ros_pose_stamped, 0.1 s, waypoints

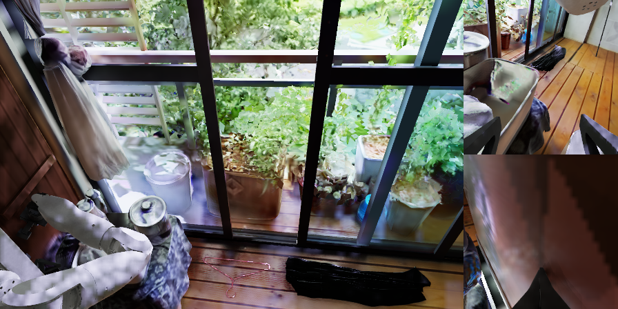R 446 280 615, 8 59 -81, -3 81 58, 0. L 252 63 599, 44 -87 -22, -86 -48 16, 70. Camera -215 -782 1713, 72 18 -67, 18 -98 -7
right_pose: {position: {x: 0.4464, y: 0.2803, z: 0.6147}, orientation: {x: -0.002, y: 0.951, z: 0.308, w: 0.042}}
right_gripper: {position: 0.0000}
left_pose: {position: {x: 0.2519, y: 0.0629, z: 0.5990}, orientation: {x: 0.697, y: -0.351, z: 0.503, w: 0.372}}
left_gripper: {position: 0.0698}

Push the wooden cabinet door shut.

right_pose: {position: {x: 0.4471, y: 0.2880, z: 0.6144}, orientation: {x: -0.001, y: 0.947, z: 0.318, w: 0.043}}
left_pose: {position: {x: 0.2529, y: 0.0635, z: 0.5989}, orientation: {x: 0.696, y: -0.349, z: 0.506, w: 0.371}}
